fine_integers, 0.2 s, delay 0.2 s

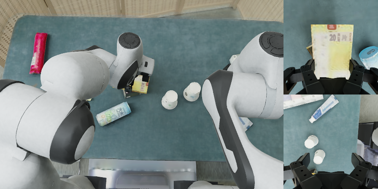R 329 -257 327, 0 1 -100, -100 1 0, 85. L 463 58 81, -2 2 -100, -99 14 2, 64. Camera 51 -1 1100, 33 1 -94, 5 -100 1
32912,-25701,32688,-22036,22215,97,8494,46324,5809,8114,20583,-23708,-388,6417

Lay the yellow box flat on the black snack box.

32910,-25699,32686,-22037,22215,98,8494,46505,5441,6885,20663,-23674,-36,2403
